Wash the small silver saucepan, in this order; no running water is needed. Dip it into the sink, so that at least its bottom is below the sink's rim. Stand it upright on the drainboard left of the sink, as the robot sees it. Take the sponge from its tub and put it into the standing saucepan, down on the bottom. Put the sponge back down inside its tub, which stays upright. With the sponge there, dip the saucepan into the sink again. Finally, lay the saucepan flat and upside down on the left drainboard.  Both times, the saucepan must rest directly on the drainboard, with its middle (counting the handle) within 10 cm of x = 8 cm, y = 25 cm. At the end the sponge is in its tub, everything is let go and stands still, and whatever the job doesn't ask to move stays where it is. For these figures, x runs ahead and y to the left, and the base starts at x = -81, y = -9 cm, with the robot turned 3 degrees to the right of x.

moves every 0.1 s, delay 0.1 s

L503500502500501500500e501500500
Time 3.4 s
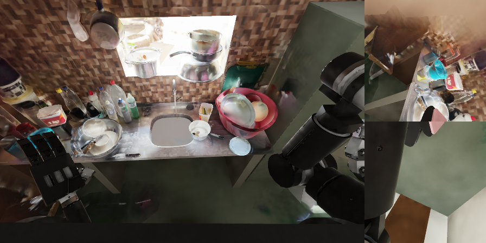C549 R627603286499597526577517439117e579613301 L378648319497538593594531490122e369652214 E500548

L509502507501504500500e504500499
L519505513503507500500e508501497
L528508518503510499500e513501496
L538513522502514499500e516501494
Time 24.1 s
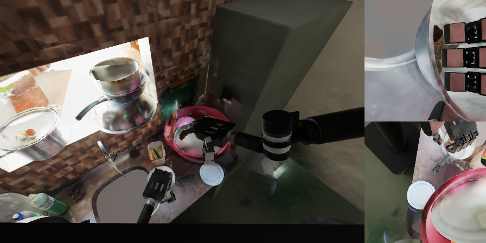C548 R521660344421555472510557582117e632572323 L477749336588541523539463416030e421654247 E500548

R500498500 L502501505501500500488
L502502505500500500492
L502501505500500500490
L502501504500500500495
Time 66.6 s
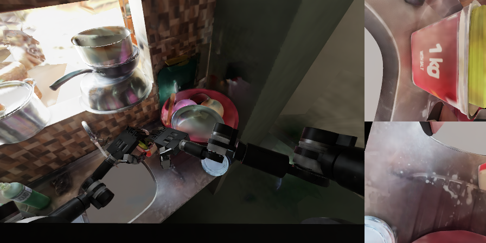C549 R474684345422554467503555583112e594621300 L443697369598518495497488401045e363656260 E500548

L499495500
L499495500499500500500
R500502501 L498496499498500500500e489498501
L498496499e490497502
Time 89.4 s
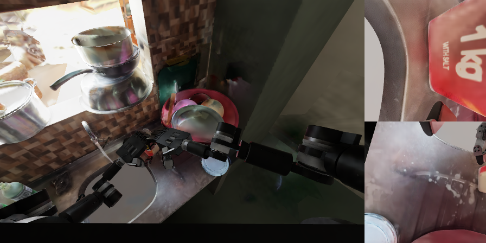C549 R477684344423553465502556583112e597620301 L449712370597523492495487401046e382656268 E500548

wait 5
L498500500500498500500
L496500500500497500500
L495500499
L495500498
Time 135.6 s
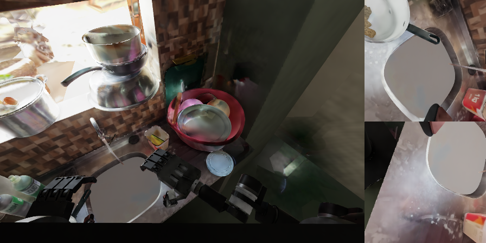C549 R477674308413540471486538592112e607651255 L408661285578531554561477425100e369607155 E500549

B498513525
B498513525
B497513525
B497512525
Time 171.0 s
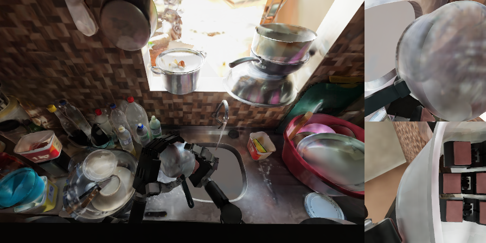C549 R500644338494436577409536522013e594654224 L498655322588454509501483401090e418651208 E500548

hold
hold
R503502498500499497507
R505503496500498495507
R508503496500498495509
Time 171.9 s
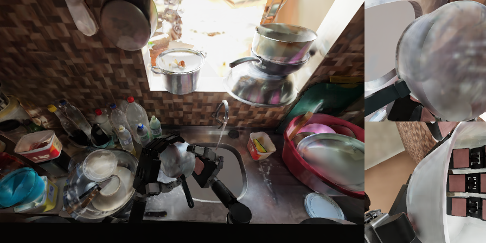C549 R503646335482437576413546517035e579647210 L498655322588454509501483401090e419651208 E500548

R506503498499500497510e501499496
R507502495499499497511e505501495
R505503495500498497500
R506503496500499498512
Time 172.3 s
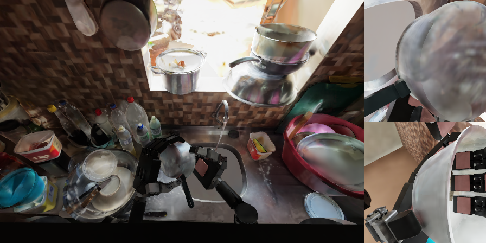C549 R506647334478439576415550515045e576644206 L498655322588454509501483401090e419651208 E500548

R507502495500499498513
R507501495499499498500
R508503498499499499505
R508504501500499500507e520511504
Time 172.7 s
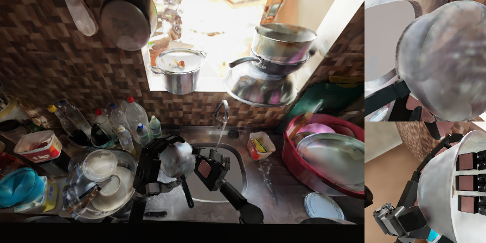C549 R509647332475441577416552513062e577644204 L498655322588454509501483401090e419651208 E500548

R508505501e523512505
R505504499
R505504501
R506505503
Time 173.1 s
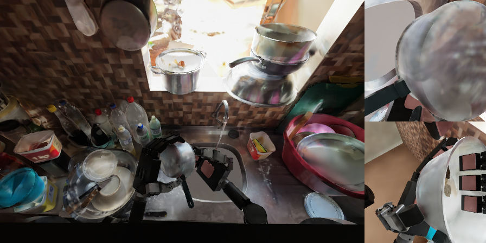C549 R512649333475440576416552513062e583648206 L498655322588454509501483401090e419651208 E500548

R507506503e517508506
R507506503e519509506
R506507503
R506506503
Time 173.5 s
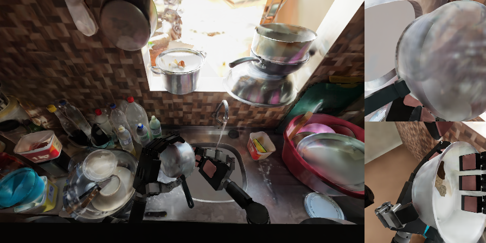C549 R515651334475440576416552513062e589650208 L498655322588454509501483401090e419651208 E500548

R506505503
R506505503
R505505503
R504505502
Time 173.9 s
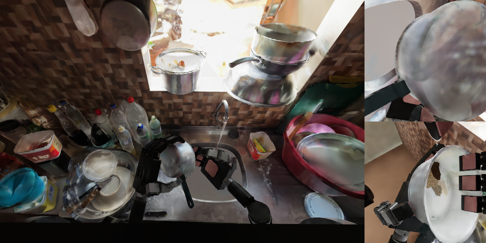C549 R517653335475440576416552513062e592652210 L498655322588454509501483401090e419651208 E500548

R504504502
R503503501
R503503501
R503503502
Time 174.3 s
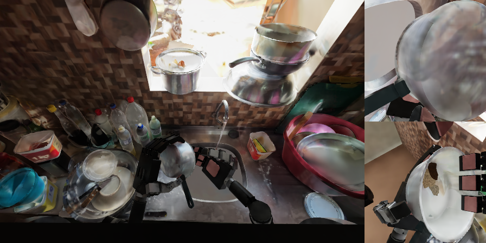C549 R519655336475440576416552513062e595653211 L498655322588454509501483401090e419651208 E500548

R503502502
R503502501
R502503501
R502502501
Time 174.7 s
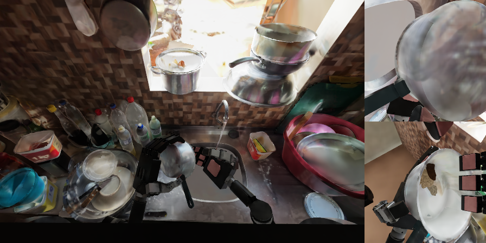C549 R520656337475440576416552513062e597653212 L498655322588454509501483401090e419651208 E500548

R502502501
R502502501
R501502500
R501502500
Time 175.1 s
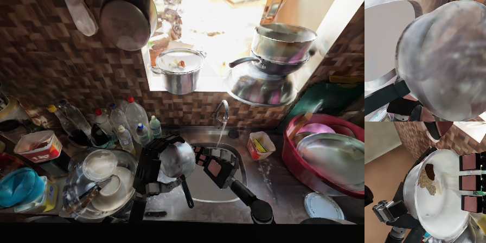C549 R521656337475440576416552513062e598654212 L498655322588454509501483401090e419651208 E500548

R502502501
R502501501
R501501501
R502502501
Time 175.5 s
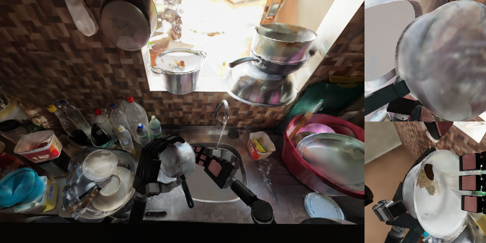C549 R521657338475440576416552513062e599654213 L498655322588454509501483401090e419651208 E500548

R502502500
R501502500
R501501501
hold
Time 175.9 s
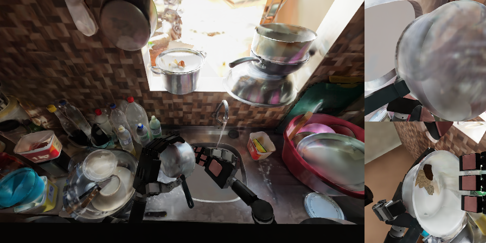C549 R522657338475440576416552513062e600654213 L498655322588454509501483401090e418651207 E500548

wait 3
R506501498500499498505e500499496 L498504503497499504500
R512501497502499496505e505500496 L495509505494498508500
R514500498503499496500 L494509505494497509500
R509500499 L497506503496498506500
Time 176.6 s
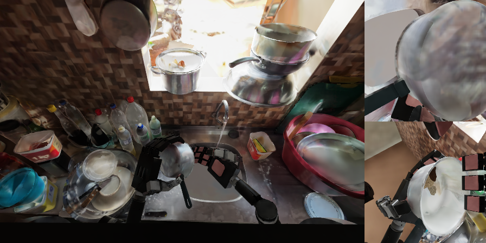C549 R525657337472440575418555513067e601654212 L497658324591462513505477403090e418650205 E500548

R509500498501499497500 L497505503496499506500
R512500497502499496500 L495509506494498509500
R514501498502499496500 L495510506494497509500
R508501498501499497500 L497505503496498505500
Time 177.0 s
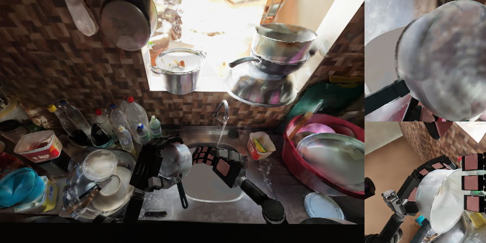C549 R530657336468439573420558513067e606655212 L495661326595474519511471405090e417649202 E500548

R509500498502499497508e515502501 L497505503496499505500
R512500498503499497508e521502502 L496508505494498509500
R513500497503498496500 L495509506494497510500e510494494
R508500498 L497504504497498505500e510494496
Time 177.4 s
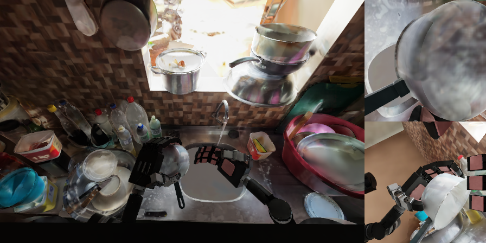C549 R535657335463439570423562514074e612655212 L494666328596489524519464408090e419648200 E500548

R509500499501499497500 L497505504496498505500
R512500498502499496500 L496509505494498508500
R514500497503499496500 L495509506494498509500
R509501498 L497505504496499506500
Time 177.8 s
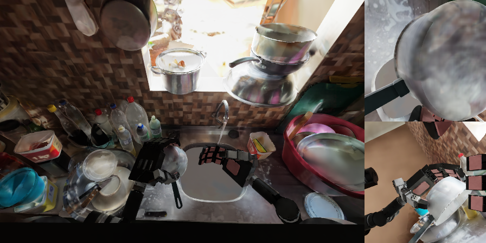C549 R540657334459439567426566514074e617656212 L492670330596502527526460412090e422647200 E500548

R509501498501499498508 L498504504496498506500e509497501
R512500497502499496508 L496508506494497509500e511497503
R514500497503499496500 L495509507494497509500
R508500498 L498504504497499505500
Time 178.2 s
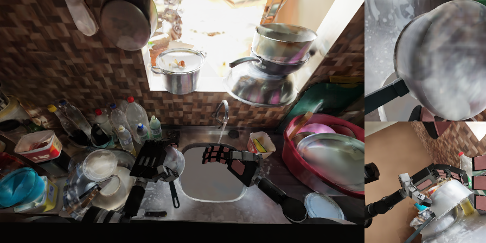C549 R544657333455439565429568515081e623655212 L490673332594515530534456417089e424647202 E500548

R508500498501499497505 L498504504496499505500
R512500498502498496500 L496509506494498508500
R514501498503498496500e524497504 L496508507495498508500
R508501498501499497500 L498504504497499505500e494507512
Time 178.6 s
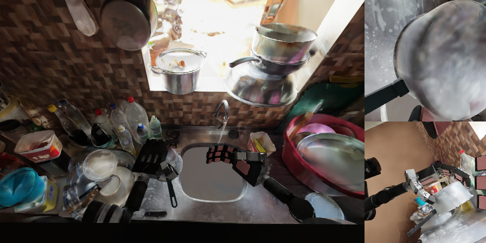C549 R549657332451439562432571516085e629655212 L488677334591527531540454421089e425648205 E500548

R503500499 L498506503497499504500e490509514
Re504499501 L495510505498499507500
L497511505497498506500
L498506503498499503500
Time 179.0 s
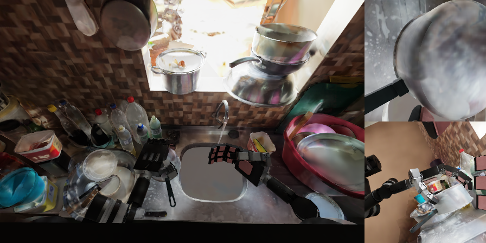C549 R550657332450440562432572516085e631654213 L487680335589534531545454423089e424650209 E500548

L499506502498500502500e489508512
L497511503498499503500e489508513
L497512504499499503500
L498509502
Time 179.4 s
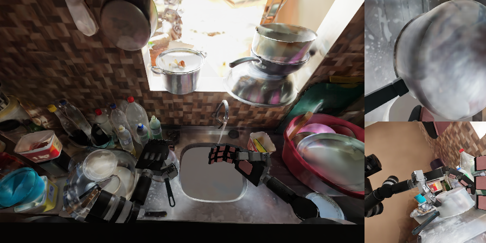C549 R549657332450440562432572516085e632654213 L487684336587538531547453426089e423651213 E500548

L499509501
L498512501
L498513501e493504505
L498511501e491505507
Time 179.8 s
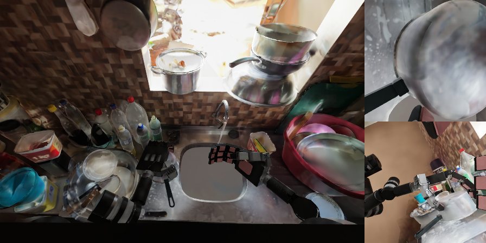C549 R549657332450440562432572516085e632654213 L486689337587539531548452426089e423651213 E500548

L498509502
L499509501
L499508501
L499508500e494503504
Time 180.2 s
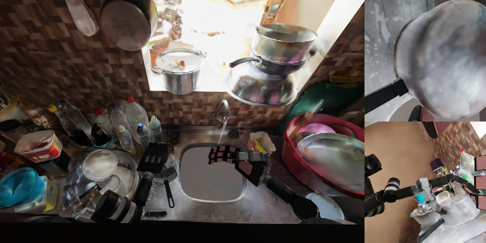C549 R549657332450440562432572516085e632654213 L485693337587539531548453426089e421652215 E500548

L499507500e492504505
L498506501
L499504501
L499504501
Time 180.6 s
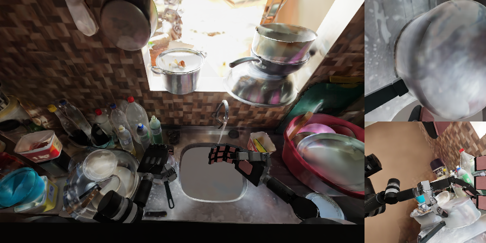C549 R549657332450440562432572516085e632654213 L485695337587539531548453426089e420653216 E500548

L499504501
L500504500e493504506
L500504500e491504507
L499503501
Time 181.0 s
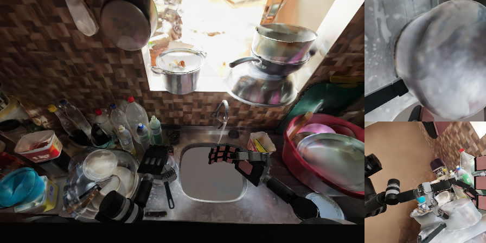C549 R549657332450440562432572516085e632654213 L485697337587539531548452426089e418653217 E500548

L499503501
L500503501
L500502500
L500502500e494503505
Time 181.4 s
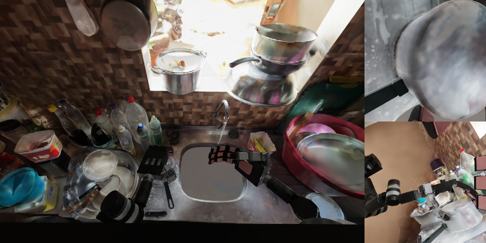C549 R549657332450440562432572516085e632654213 L484699338587539531548453426089e417654218 E500548

L500502500e492503506
L499502501
L499502501
L500502501
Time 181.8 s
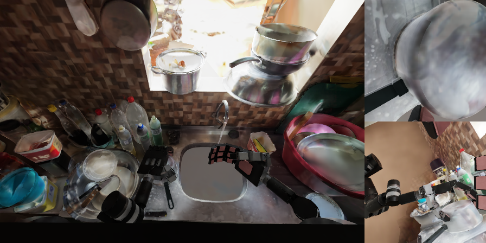C549 R549657332450440562432572516085e632654213 L484699338587539531548453426089e416655219 E500548

L500502500
L500502500
L500502500
L500502500e494503505
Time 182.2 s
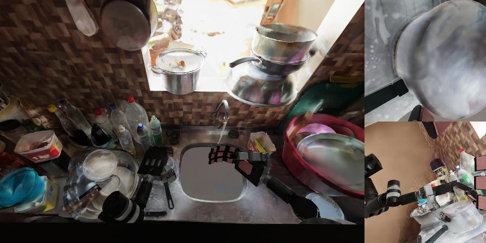C549 R549657332450440562432572516085e632654213 L484700338587539531548453426089e415655219 E500548

Le494503505
hold
hold
hold
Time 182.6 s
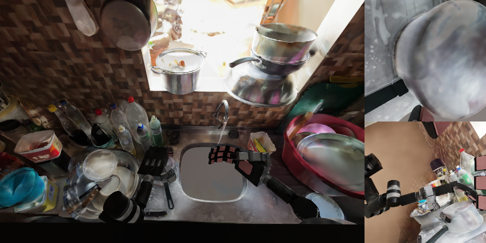C549 R549657332450440562432572516085e632654213 L484701338587539531548453426089e414656220 E500548

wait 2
L500501500
L500502500
L500503500
L500503500
L500503500
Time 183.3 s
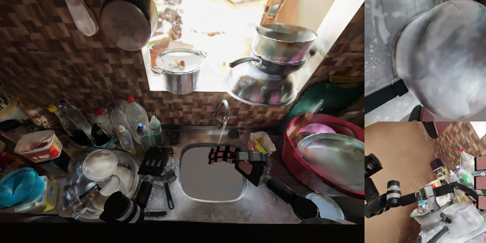C549 R549657332450440562432572516085e632654213 L484702338587539531548453426089e414656220 E500548

L500501501
L500501501
L500502500e495502505
L500503500e494502505
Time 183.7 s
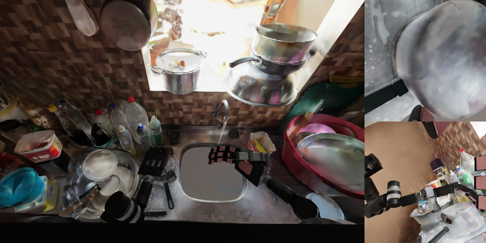C549 R549657332450440562432572516085e632654213 L484703338587539531548453426089e413656221 E500548

L500503500
hold
L500501500
L500502500
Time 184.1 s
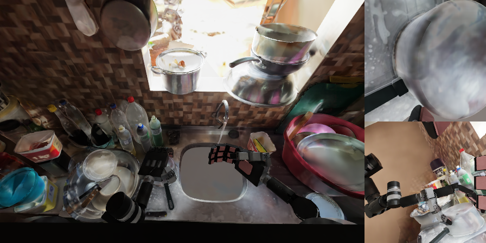C549 R549657332450440562432572516085e632654213 L484703338587539531548453426089e412656222 E500548

L500503500
hold
L500500500
hold
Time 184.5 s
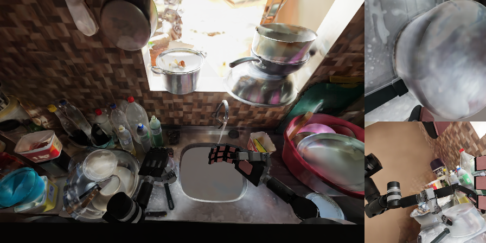C549 R549657332450440562432572516085e632654213 L484704338587539531548453426089e412656222 E500548

hold
hold
L500500497500500500505
L499500494500500500505
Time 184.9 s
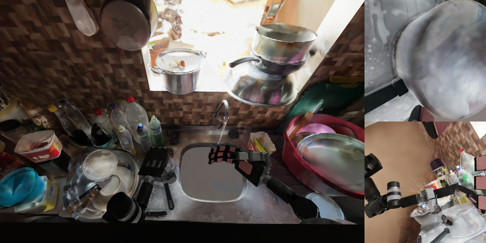C549 R549657332450440562432572516085e632654213 L484704337587539531548453426094e412656222 E500548

L499500493500500500506
L500500493500500500506
L501500493500500500507
L501500492500500500505
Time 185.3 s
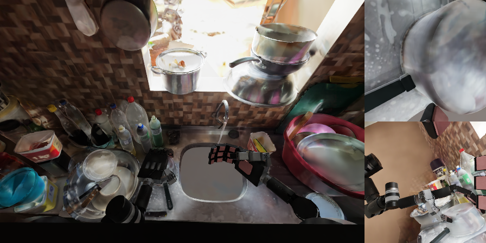C549 R549657332450440562432572516085e632654213 L484704335587539531548453426102e412656219 E500548

L501499492500500500513
L501497492500500500510
L500487494
L500478496
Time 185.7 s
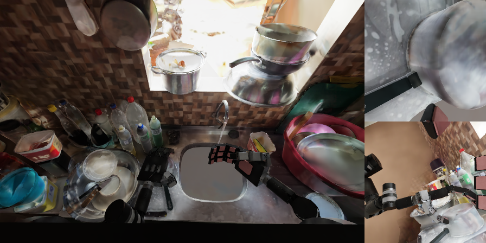C549 R549657332450440562432572516085e632654213 L484702332586539531548453426116e412656217 E500548

L501464498
L501454500e498501501
L500451493e494502501
L499450486
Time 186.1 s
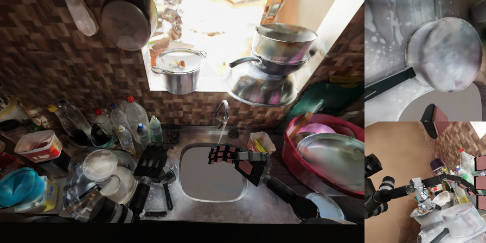C549 R550657332450440562432572516085e632654213 L484686330586540531549453426115e412655214 E500548

L498458475
L497465468
L498482480
L500496495
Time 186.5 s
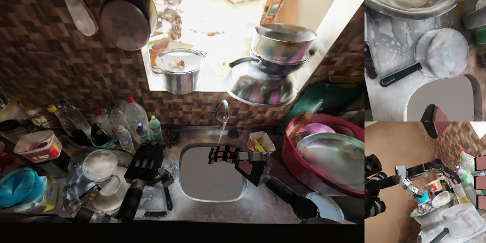C549 R549657332450440562432572515085e632654213 L482670321586539532548453426115e411654209 E500548

hold
hold
hold
hold
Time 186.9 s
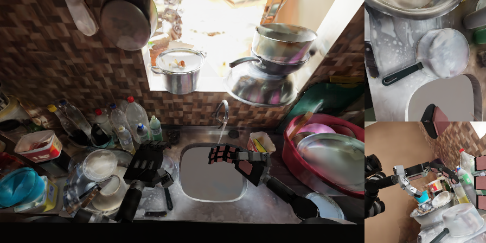C549 R549657332450440562432572516085e632654213 L483669320587539531548453426115e410654208 E500548

hold
hold
hold
hold
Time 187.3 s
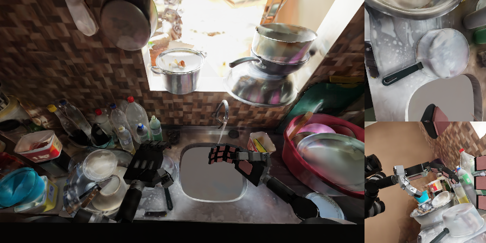C549 R549657332450440562432572516085e632654213 L483669320587539531548453426115e410654208 E500548

hold
hold
hold
hold
